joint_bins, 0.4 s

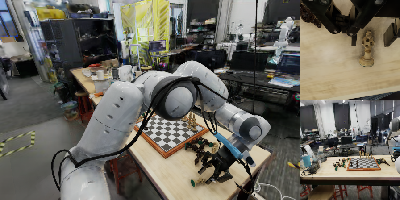R joints -28 34 -10 -98 6 82 -1, 359 -255 28, -60 48 -64, -63 -77 1, 49. Camera -116 -311 611, 75 50 -43, 54 -84 -5

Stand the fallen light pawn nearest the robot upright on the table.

128 127 128 122 128 133 129 140
